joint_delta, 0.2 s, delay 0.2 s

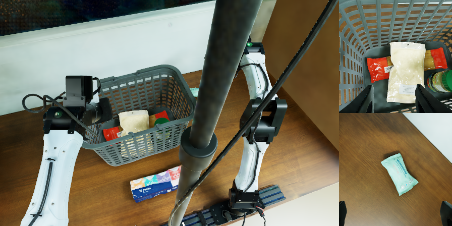R joints -18 117 122 -67 -24 -58, 491 -345 242, 54 24 -81, 65 -73 22, 95. L joints -18 85 97 -59 -1 -13, 373 136 318, 65 -19 -74, -12 -98 15, 41. Camera -110 53 886, 57 -18 -80, -31 -95 0

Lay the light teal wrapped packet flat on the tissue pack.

R470611526516433283501 L560454530425490567501
